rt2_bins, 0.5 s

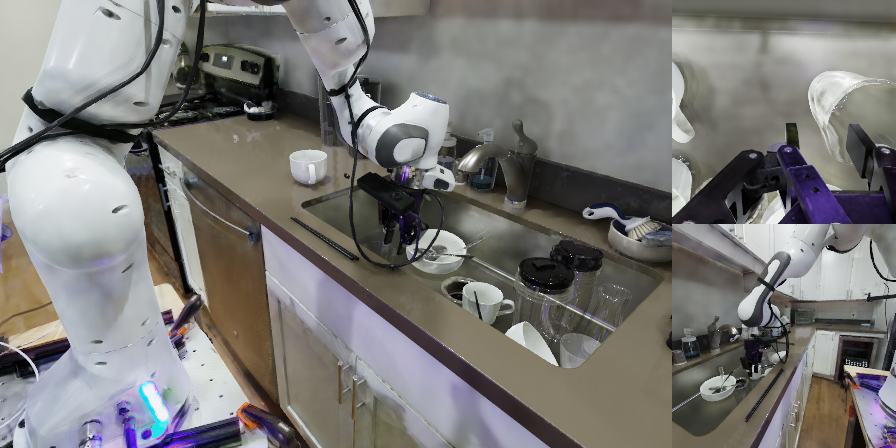R 579 55 -28, -6 14 -99, 0 99 14, 41. Camera -17 -506 467, 53 70 -48, 79 -61 -1

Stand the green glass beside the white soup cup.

0 126 134 98 128 128 127 139
